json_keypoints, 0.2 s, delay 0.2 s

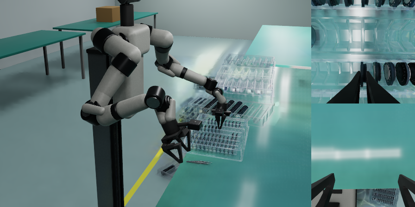R 411 -331 229, 46 1 -89, 1 -100 0, 89. L 391 378 43, 2 -24 -97, -100 -7 0, 9. Base. Camera 745 -1402 830, -36 87 -34, 92 38 0
{"right": {"points": [355.8, -332.2, 335.7, 410.3, -277.0, 229.2, 411.4, -386.0, 229.0]}, "left": {"points": [389.5, 407.0, 159.4, 377.1, 376.7, 43.1, 405.8, 378.8, 43.0]}, "base": [0.0, 0.0, 0.000]}

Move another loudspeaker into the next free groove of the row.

{"right": {"points": [355.6, -332.2, 335.6, 410.3, -276.7, 229.2, 411.4, -386.3, 229.0]}, "left": {"points": [389.1, 407.4, 156.7, 379.0, 377.1, 40.4, 403.1, 378.8, 40.4]}, "base": [0.0, 0.0, 0.001]}
